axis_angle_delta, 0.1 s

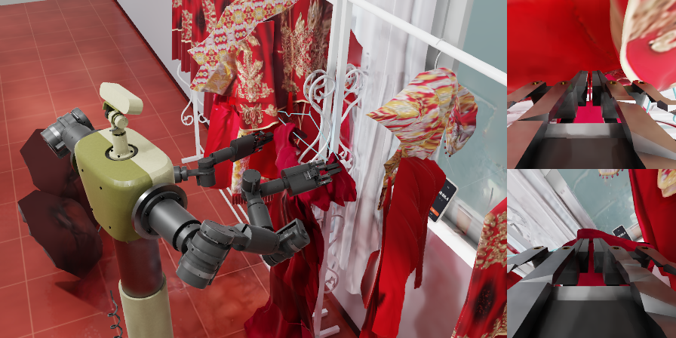R 766 -188 1199, 97 -26 1, -20 -78 -60, 6. L 816 227 1119, 99 5 -8, 9 -17 98, 6. Base. Camera -497 -1226 2298, 53 63 -56, 76 -65 0

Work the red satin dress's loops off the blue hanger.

right position: 0.2 1.1 0.9; rotation: -0.98 0.12 0.16 6.3; gripper: 0.0
left position: 0.0 0.1 0.1; rotation: -0.74 0.50 0.44 0.3; gripper: 0.0
base: 0.0 0.0 -0.2
